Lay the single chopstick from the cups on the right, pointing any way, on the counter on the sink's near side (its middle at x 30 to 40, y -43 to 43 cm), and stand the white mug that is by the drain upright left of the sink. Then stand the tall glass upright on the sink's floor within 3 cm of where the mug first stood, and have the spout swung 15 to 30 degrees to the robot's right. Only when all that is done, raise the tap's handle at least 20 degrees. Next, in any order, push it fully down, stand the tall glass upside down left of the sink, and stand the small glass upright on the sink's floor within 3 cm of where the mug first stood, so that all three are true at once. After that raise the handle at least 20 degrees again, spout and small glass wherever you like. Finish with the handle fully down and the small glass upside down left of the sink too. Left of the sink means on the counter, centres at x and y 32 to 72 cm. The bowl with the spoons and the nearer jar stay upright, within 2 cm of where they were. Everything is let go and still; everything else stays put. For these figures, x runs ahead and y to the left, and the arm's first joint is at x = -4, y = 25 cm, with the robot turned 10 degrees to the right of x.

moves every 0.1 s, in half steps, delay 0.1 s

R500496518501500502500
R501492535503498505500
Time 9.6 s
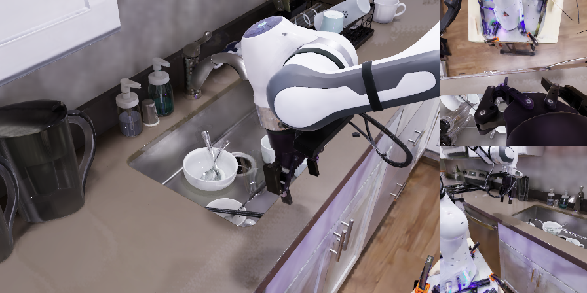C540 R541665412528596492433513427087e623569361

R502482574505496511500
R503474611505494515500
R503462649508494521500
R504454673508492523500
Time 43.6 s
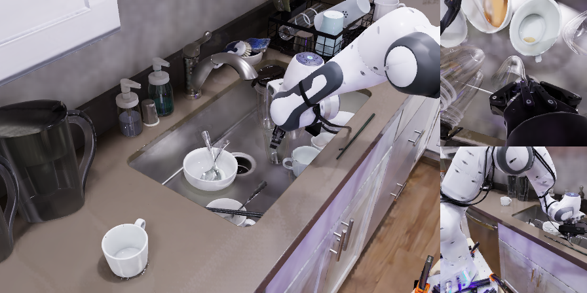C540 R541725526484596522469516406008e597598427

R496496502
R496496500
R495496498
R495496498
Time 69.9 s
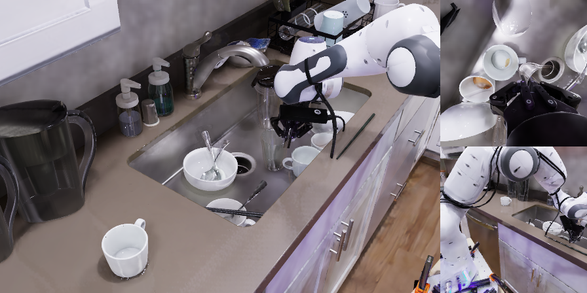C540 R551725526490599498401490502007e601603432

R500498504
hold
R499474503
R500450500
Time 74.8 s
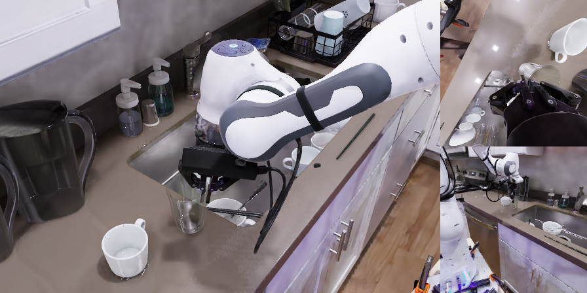C540 R492676419485599500401485502007e604570373

hold
R500500500500500500524
R500500500500500500524
R500500500500500500523
R499502498499500498513
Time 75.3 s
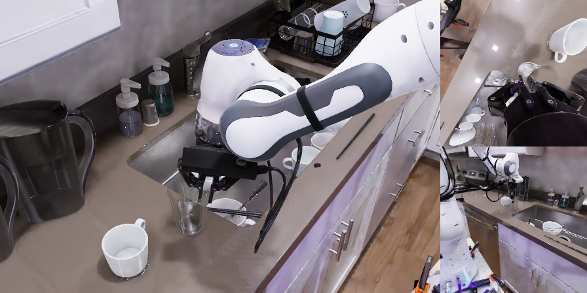C540 R492676419485599501401485502027e605570373

R501506497497500499505
R501508497
R501508497
R502508499
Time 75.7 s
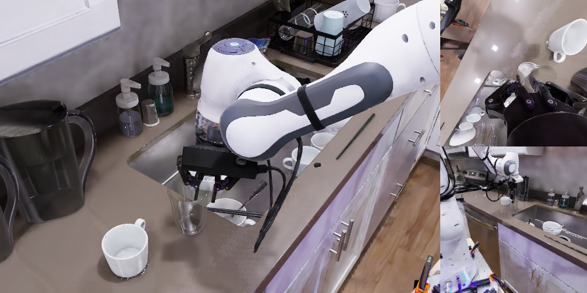C540 R492676419485599501401485502032e605570373

R500506500
R500504500
hold
hold
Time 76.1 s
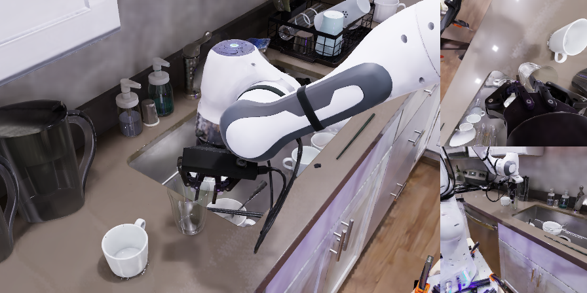C540 R492676419485599500401485502032e605570373

R501482502
R503464501
R509438505495500503500
R512418507490502507500
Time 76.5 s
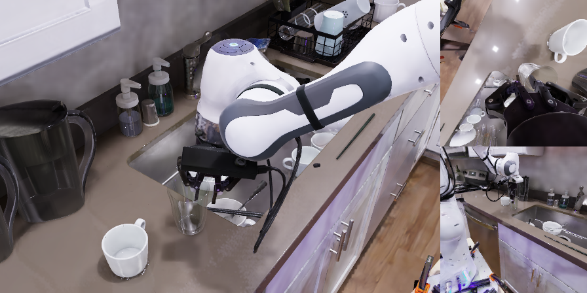C540 R492675419485599499401485503032e605570373

R514420516470510516500
R515430522453518527500
R514452531432522534520
R511470537419526538520
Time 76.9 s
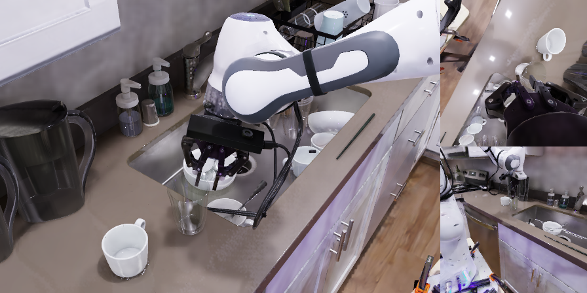C540 R493665420473594479404476516035e608570373

R505488540411526535535
R496502539406524535526
R487522537402520531530
R482538537401516529521
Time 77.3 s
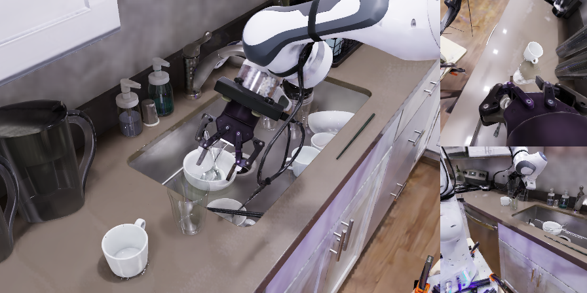C540 R496663424451567445414472543072e606572383

R477556535404512525515
R476570533406508522506
R473580528416504519500
R473582523425500515500
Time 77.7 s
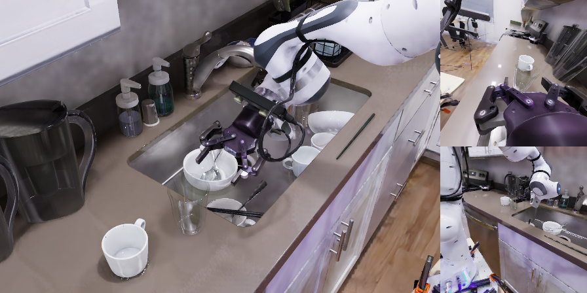C540 R495670427440533427420484558087e599579401

R473578517443496511500
R475570512455496508500
R476552505471494505500
R478536499481494502500
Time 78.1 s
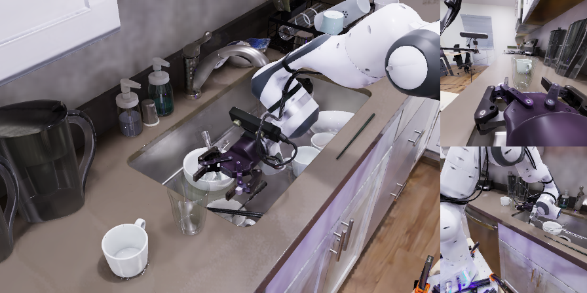C540 R492683429438504421421498562087e591594419

R484518499489496501500
R491506500496496500500
R496502500
hold
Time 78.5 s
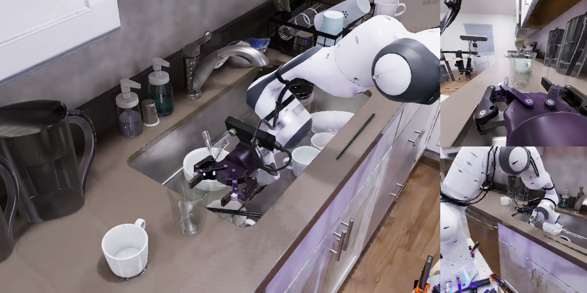C540 R490685429439500421421499561087e589599423

hold
R501504497
R503504496
R503504496
R501504497
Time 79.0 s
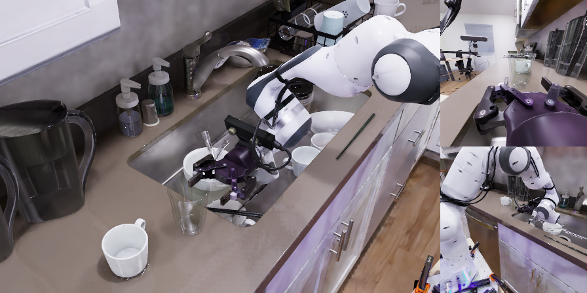C540 R490684429439499421421499561087e589599423

R501504497
R501502497
hold
hold
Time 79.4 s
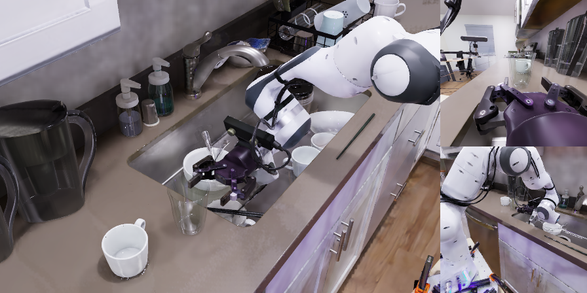C540 R490685429440499420420500560087e589599423

hold
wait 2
R494502483
R487502467
R469502444
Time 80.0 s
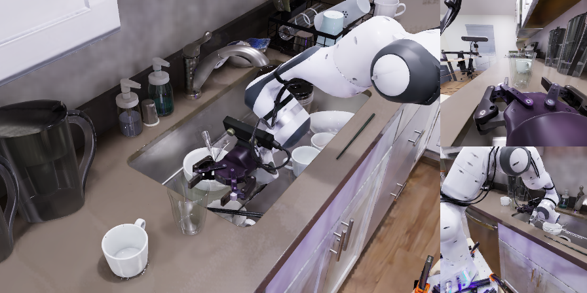C540 R489685428440500420420500560087e588599423

R455504428
R446506423
R444504427502508499500
R456504443504508498500
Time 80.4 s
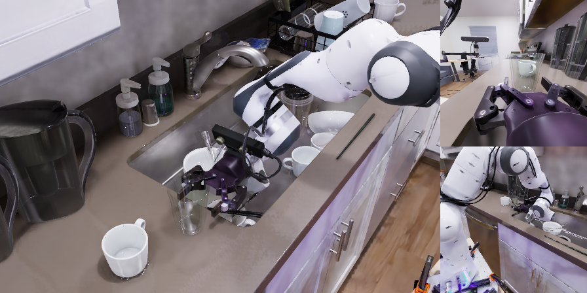C540 R483685419443498418418501557087e585599421

R470502459504510498500
R486500480504510498500
R495500494504510498500
R500500500504510500460
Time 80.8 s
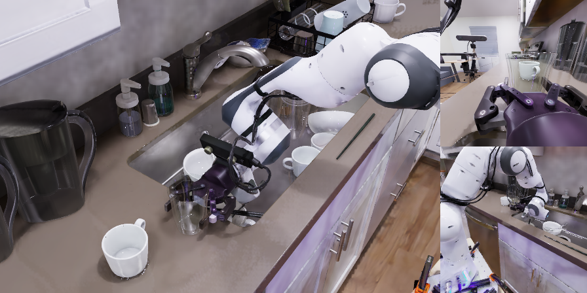C540 R478685412444498417417501556087e583599420

R501500502504510500460
R501498502504510500460
R501498502504510500460
R502498499504510500460
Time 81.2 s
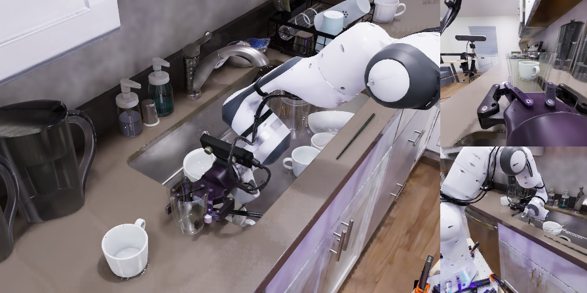C540 R478685412443498418418501557072e583599419

R504498498504506500460
R504498498503504501460
hold
hold
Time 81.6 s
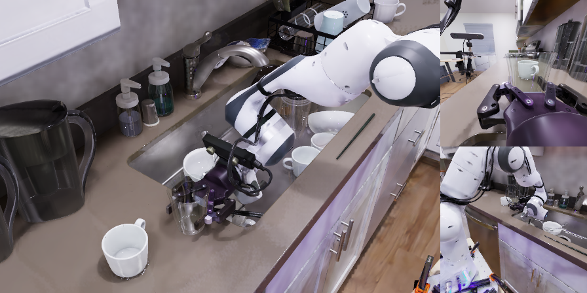C540 R478685412440501420420500560072e584596418

hold
hold
R501480506
R502462510501500502490
R498454514514500520490
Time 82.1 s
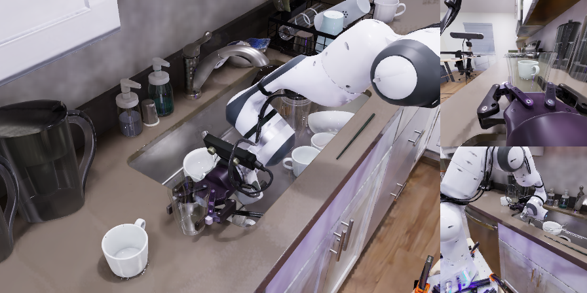C540 R478685412440501420420500560072e585595417

R493450514527498538490
R485450516544498561490
R477454517554496577490
R468458522560496587490
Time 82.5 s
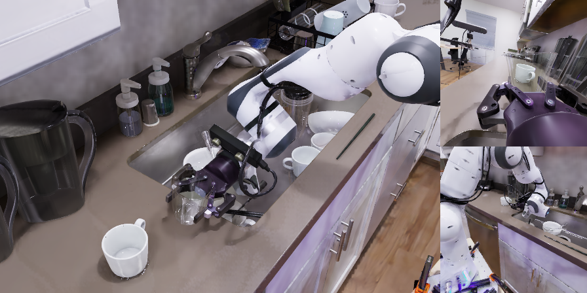C540 R477679414439502421424468557072e586594416

R464462526563496592490
R458464528566496595490
R455468532566496595490
R450474535567496597490
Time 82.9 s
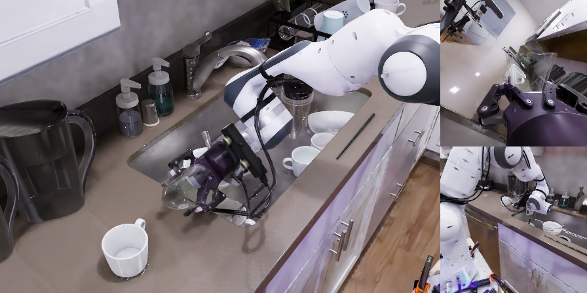C540 R474674417439502421450421536072e586593416

R447482538567496597490
R445488539567496597490
R446492541567496597490
R444496542567494597490
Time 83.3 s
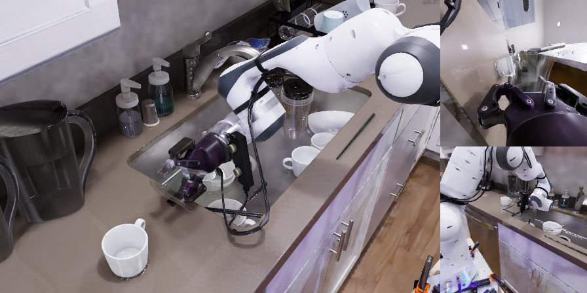C540 R468671421438502421494400502072e585596417

R444496542567494597490
R445500543569494596490
R447506543569494596490
R449510542571494595490
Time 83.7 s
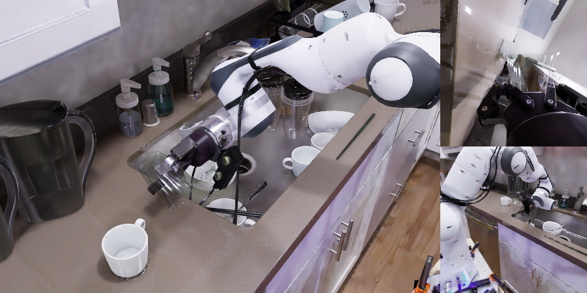C540 R462670426438501421540414467072e582600420

R449514542572494597490
R451518541567494592490
R452520540563494587490
R458524537554494577490
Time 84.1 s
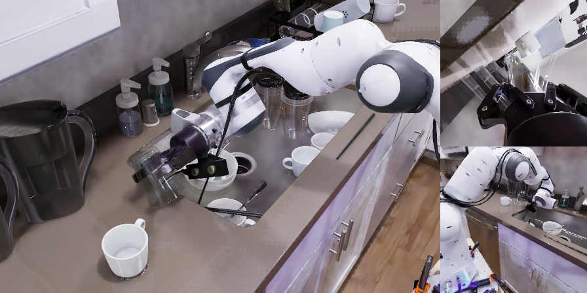C540 R456671430438501421571457444072e580606424

R462526533547494566490
R469528528538496553490
R474528525530496541490
R478530519520496528490
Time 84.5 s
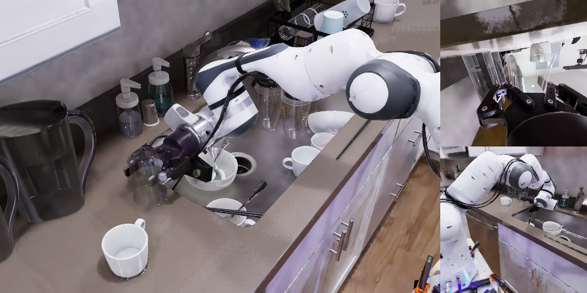C540 R453674433439501421578487439072e578612426

R483530515513496518490
R485530511508496512490
R487528510503496507490
R488524508503496505490
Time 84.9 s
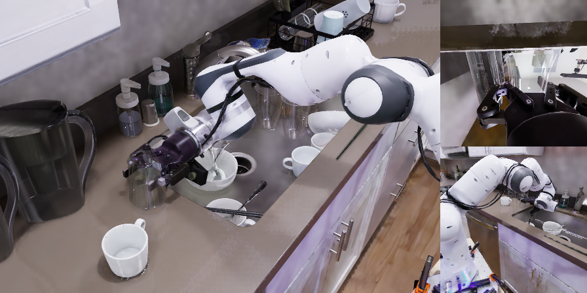C540 R452678434439500421579497439072e577616428

R488522508503496505490
R490518507504496505490
R492518506504496503490
R492518506
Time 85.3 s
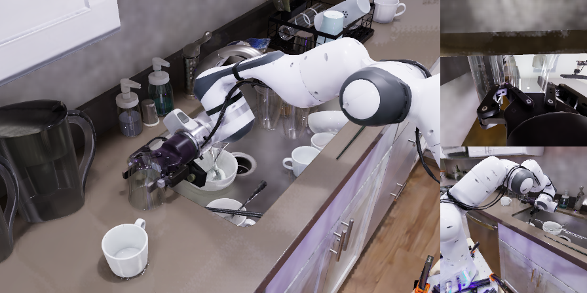C540 R452679434439500421579498439072e577617428

R492518506
R492518506
R492518506
R494516505
R495516504
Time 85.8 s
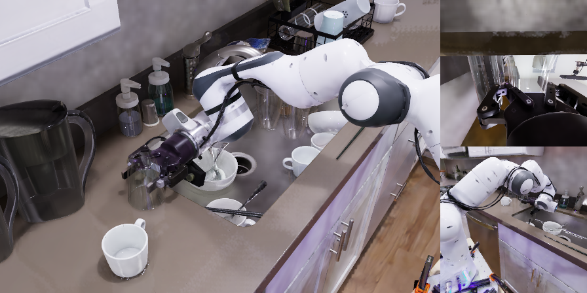C540 R451679434439500420580499439073e576618429

R500516504
R502516504
R505516502
R505516502
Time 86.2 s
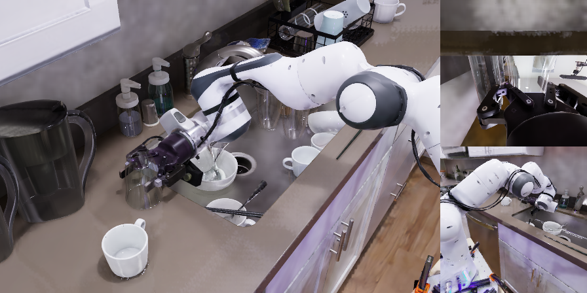C540 R450679435440499420580500440073e576620429

R507516501
R507516501
R507516501
R507516501
R507516501502500499515
R507516501502500499515
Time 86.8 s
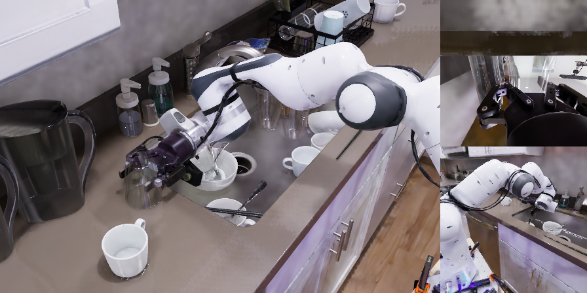C540 R450679435440499420580500440073e576621430

R507516501502500499515
R504508503500502500509
R499492503
R498482501
